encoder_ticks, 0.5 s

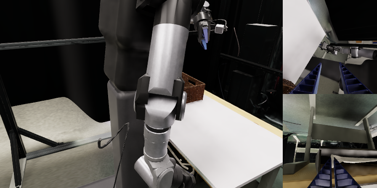R joints 7 -19 53 -30 -40 -52 84, 133 -227 -70, 74 20 -65, -28 96 -2, 8. L joints -78 41 -45 -32 125 106 111, 411 91 403, -34 -79 -51, -36 -39 85, 44. Camera -300 -676 594, 37 82 -43, 91 -41 0
2131,1827,2651,1707,1597,1458,3001,8,1159,2519,1537,1680,3472,3254,3306,44

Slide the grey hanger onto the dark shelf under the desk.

2115,1834,2647,1720,1594,1459,3008,0,1159,2519,1537,1680,3472,3254,3306,45
